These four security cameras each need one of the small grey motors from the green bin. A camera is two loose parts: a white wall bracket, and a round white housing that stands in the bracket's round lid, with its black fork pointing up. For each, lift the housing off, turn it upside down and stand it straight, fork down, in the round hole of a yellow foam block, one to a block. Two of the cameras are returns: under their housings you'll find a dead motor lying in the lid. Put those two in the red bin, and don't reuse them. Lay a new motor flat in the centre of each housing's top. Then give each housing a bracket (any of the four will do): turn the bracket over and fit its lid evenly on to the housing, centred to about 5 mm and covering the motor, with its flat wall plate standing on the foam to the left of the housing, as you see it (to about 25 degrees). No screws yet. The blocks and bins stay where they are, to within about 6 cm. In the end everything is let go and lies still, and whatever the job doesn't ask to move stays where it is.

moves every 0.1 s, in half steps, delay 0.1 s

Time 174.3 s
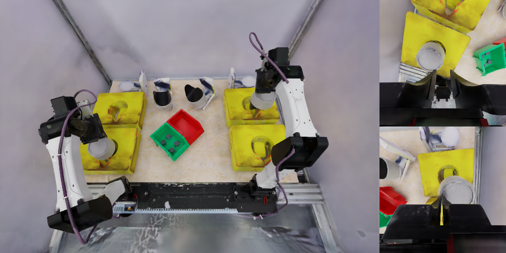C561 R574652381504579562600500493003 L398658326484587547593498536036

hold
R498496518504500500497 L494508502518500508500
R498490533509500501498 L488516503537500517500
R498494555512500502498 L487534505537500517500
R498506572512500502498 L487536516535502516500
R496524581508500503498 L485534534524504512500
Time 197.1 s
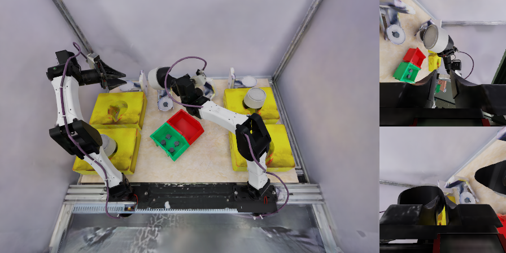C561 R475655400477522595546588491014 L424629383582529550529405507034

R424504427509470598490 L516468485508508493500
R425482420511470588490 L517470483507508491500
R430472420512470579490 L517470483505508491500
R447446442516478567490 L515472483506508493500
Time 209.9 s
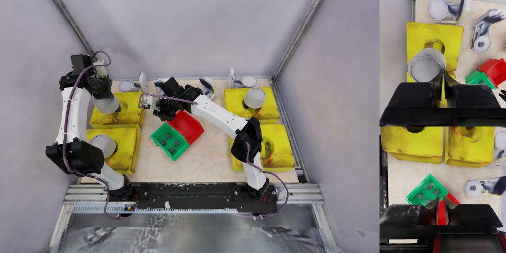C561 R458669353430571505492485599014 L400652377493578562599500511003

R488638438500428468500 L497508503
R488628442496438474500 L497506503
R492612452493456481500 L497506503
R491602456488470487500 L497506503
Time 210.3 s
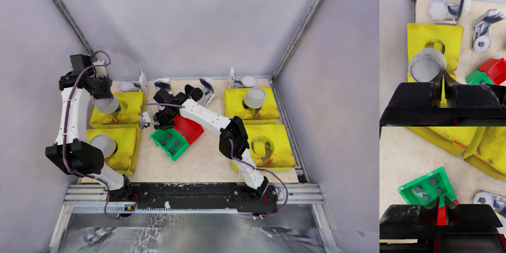C561 R457686349443582489461484591014 L400651377493578563599501510003

R493574460487482494500 L500506504
R493562462485486495500 L500506504
R491554462485490495500 L501506504
R490544465486490497500 L500506504
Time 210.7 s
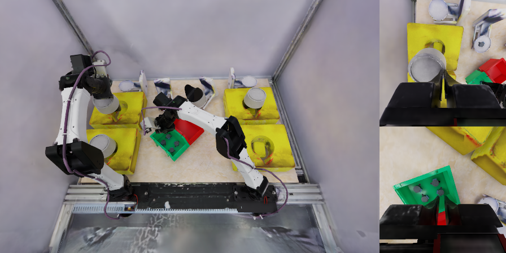C561 R457692348446583487454485588014 L400652377493578563599501510003

R490546465486492497500 L501504504
R490546465486492497500
R494544468486494497500
R497534475490496496500
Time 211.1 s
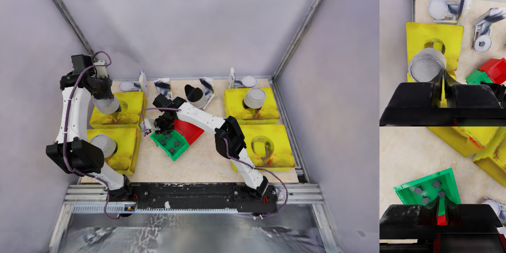C561 R456694346447583483452487587014 L400653377493578562599500510003

R499516487495498498500
hold
R501492502
R503492503
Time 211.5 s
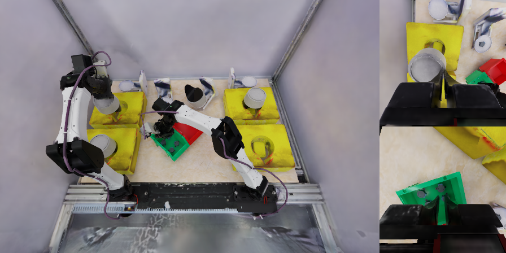C561 R456698343448583479451491586014 L400652377493578562599500510003

R503492503
R503492503
R503494503
R503494503
R503494503
R501492504
R501490502
R501492502
R501492502
R501492502
R501492502
R501492502
R501492502
R486484503503498503526 L500496511499500498498
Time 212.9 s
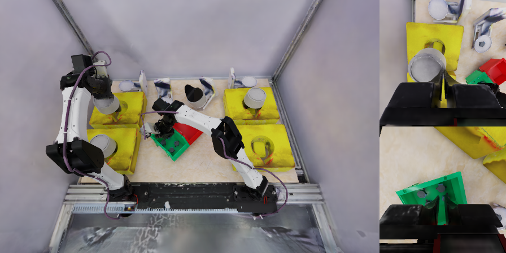C561 R456698343449583479451491586014 L400652377493578562599500510003

R473476502505498507526 L500494522497500497498
R471482503505498507518 L495500541493502494498
R472494500504498505500 L492518551487502490498
R484526493499498498500 L492534551482502488498
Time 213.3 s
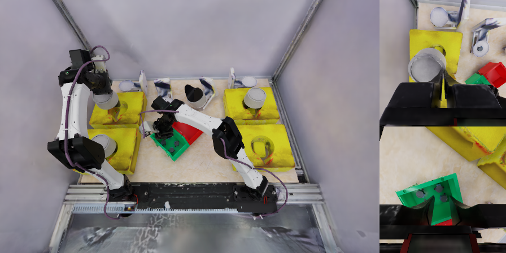C561 R454696344447582480451489586039 L399649383493576564600500510003

R494546491496498495500 L494540543480500488498
R496562495496498495500 L496534523483500490498
R498576494495500493500 L500526506488500492498
R497566497496500495500 L503518490490500491498
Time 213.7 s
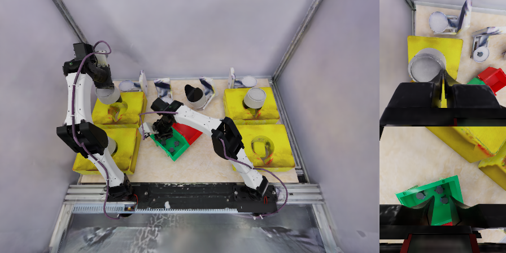C561 R454698343447582480450489586039 L397653393496579561600498509003

R493562499 L503518486493500492498
R492562501 L502520488493500494498
R493564499 L502524488493500494498
R493562499 L504520488496500495498
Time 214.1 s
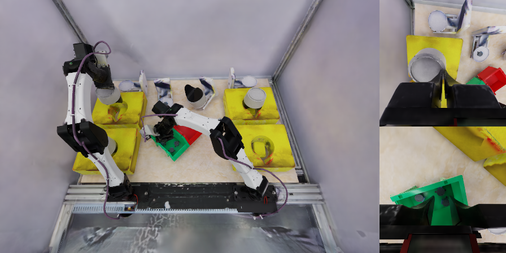C561 R454702342447582480450489586039 L397653393497580560600497509003

R496562500 L505514485
R497558497496500495500 L505506485
R499554496495500493500 L505498485
R499550496495500493500 L505496485
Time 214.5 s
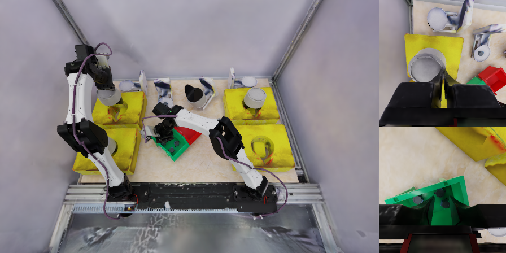C561 R454704343446582480450488586039 L397655393497581559600497509003

R499548496495500493500 L504502488
R499548496495500493500 L504508490497498499498
R500548496495500493500 L504512490
R500544496495500493500 L504512488
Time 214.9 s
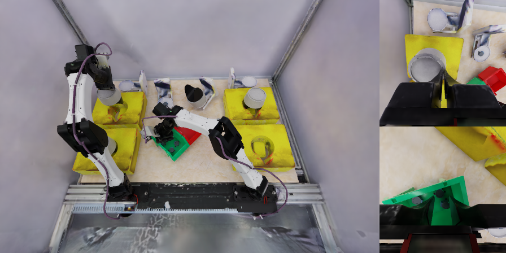C561 R453706343446582480450488586039 L397655393497580560600497509003

R500530496496500495500 L503510486
R500512496 L503504486
L503504486
R497494499 L503502486
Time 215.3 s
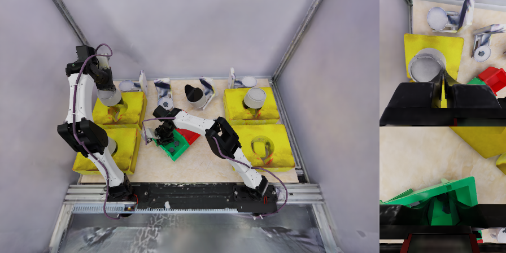C561 R454711342449583478450491586039 L397657393497581559600497509003

R497494499 L502494488
R497494499 L501488493
R497494499 L500490496
R497496499
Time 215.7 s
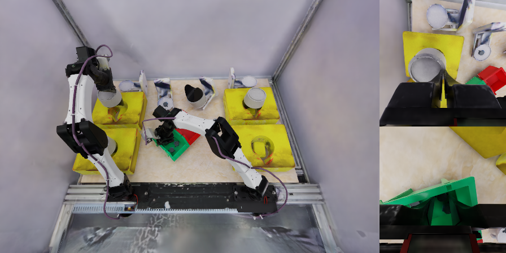C561 R454711342449583478450491586039 L397657392497581559599496510003

R497496499 L500504500
R498496501 L500508500
R498496501 L500508500
R500496500 L500508500
R500496500 L500508500
R500496500 L500508500
R500496500 L500508500
R500496500 L500506500
R500496500 L500506500
R500496500 L500506500
R500496500 L500506500
L500504500
L500504500
L501504502
L501504502
hold
L499510503496500500498
L498516505
L498518505
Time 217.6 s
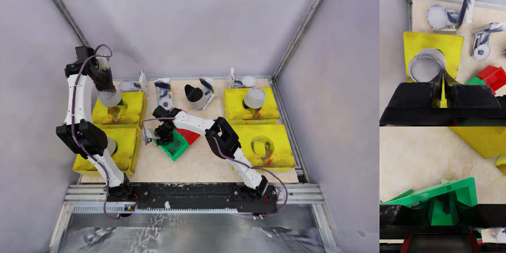C561 R454711342449583478450491586039 L397657391497581558599496510003

L499516507496500500498
L499516507
L499516507496500500498
L499518507
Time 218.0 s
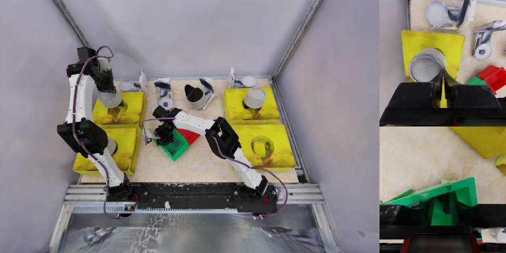C561 R454711342448583479450491586039 L397659392497582557599496510003

L499520507494500500498
L499518507
L499520507496500500498
L496518506496500500498
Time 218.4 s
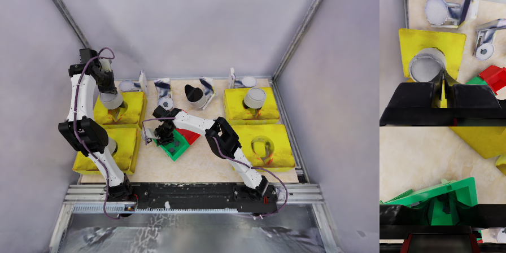C561 R454711342448583479450491586039 L397662392498584554599496510003

L496512506
L498516505496500500498
L499518507
L499518507496500500498
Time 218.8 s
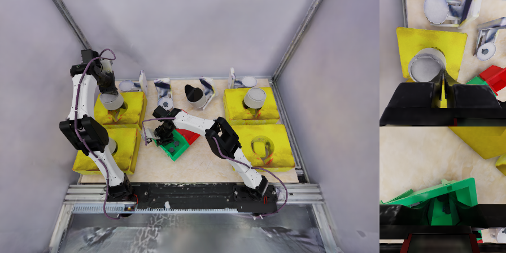C561 R453711342448583478449491586039 L397664393498585553599496510003

L499518507
L499518507496500500498
L499516507
L499520507496500500498
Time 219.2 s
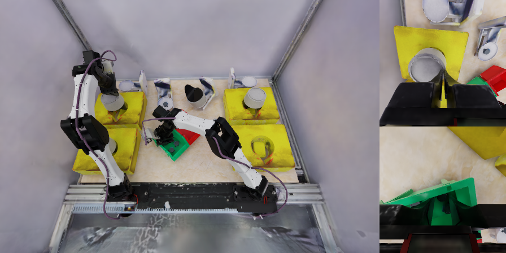C561 R453711342448583479449491586039 L397667393499586551599495510003

L499520507496500500498
L498516505
L498516505496500500498
L498518505
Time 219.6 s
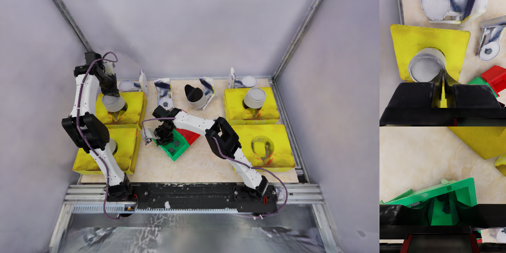C561 R453711342448583479449491586039 L397669394499587549599495511003

L499520507496500500498
L499518507
L498518505496500500498
L498516505
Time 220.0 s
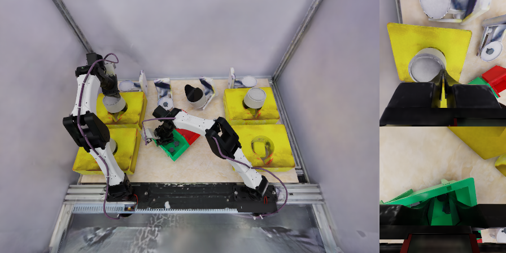C561 R453711342448583479449491586039 L397672394499588547599495511003

L500514504496500500498
L500514504
L500516504
L498520505496500500498
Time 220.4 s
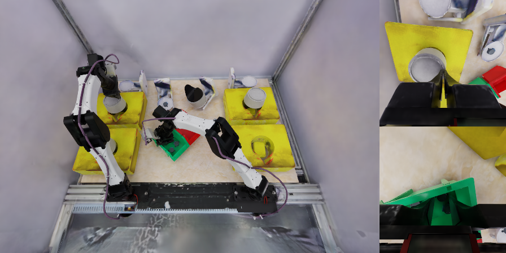C561 R453711342448583479449491586039 L397673394499589546599495511003

L498518505
L498518505
L500500500500500500498
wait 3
R500500500500500500460 L500502500500500500517
R500500500500498500460 L500502500500500500517
R500500500500500500475 L500502500500500500515
R500500500500500500475
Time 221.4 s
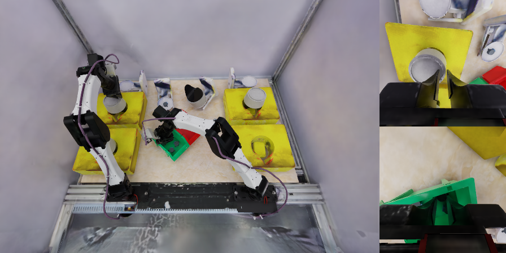C561 R454711342448583478449491586025 L397673394499588547599495511018

R498500501500500500475
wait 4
R496460501503500503490 L501466493507500501500
R494422502 L503430486516500502500
R506386504 L529408502520504501527
R515358505501502502490 L557388518523510499527
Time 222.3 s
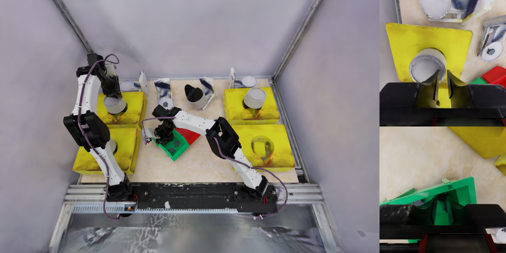C561 R454707342449583478449492586025 L397672394499588548599495511023

R557354514498514494490 L603406543525520497519
R594358525493524488490 L648436557523528493500
R626374547494534485490 L673486556514534488500
R642382570497540488490 L677508556511534485500
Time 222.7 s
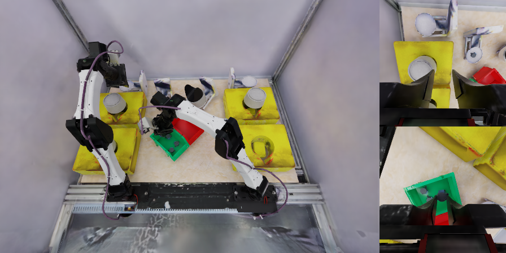C561 R458685344447582481453490588025 L411657400504580559600495500046

R646396586503542492490 L673506560517534483500
R641406590507542497490 L672490563524532480500
R637420594511542500490 L676482563530534477500
R634428599513544501490 L680482564531536475500
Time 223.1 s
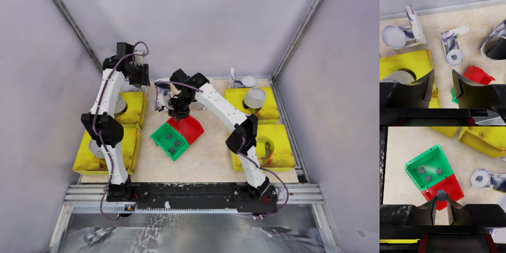C561 R479668358444583493473489596025 L437662406519578560598490482046

R635440601515546500490 L682494561530536473500
R638446602515548500490 L682504557528538472500
R643454598513548499490 L672514548526536473500
R646458597513550499490 L664522540524536473500
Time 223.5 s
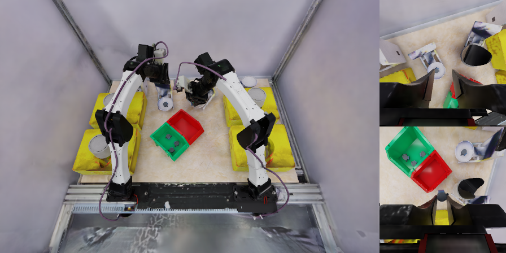C561 R500659373443582511496484599025 L463664413537569562592484463046

R651466593511552500490 L640510532525532477500
R654474585508554499490 L618504526524526480500
R660476576508556499490 L580504522519518484500
R661474574509558501490 L551504520516512487500
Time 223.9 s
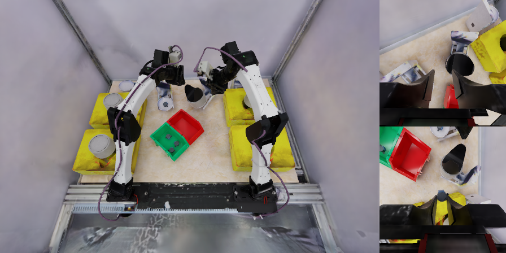C561 R524655386448581527522482596025 L482668416551560562584481449046

R664486561504558500490 L528504517511508489500
R669492555503560501490 L520502512508506493500
R670504542500560500490 L516494509506504493500
R670514533496562501490 L516492507504504494500
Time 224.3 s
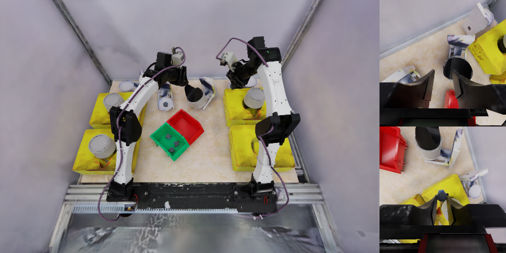C561 R550654394457581540549484586025 L485669418554556564583481447046

R660520524494560502490 L515494505502504495500
R652524515493558505490 L514496503502504495500
R617534512494544502490 L514496503502504495500
R586542511496532501490 L512496504
